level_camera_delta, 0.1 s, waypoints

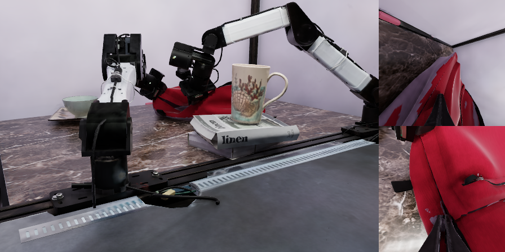R 8 208 1097, -20 78 59, 85 -17 51, 9. L -88 186 1268, 57 36 74, 49 -87 4, 0. Camera 269, 0 25 97, 100 1 0

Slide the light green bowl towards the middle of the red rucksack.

R495483498499501508496 L502504500499501500500
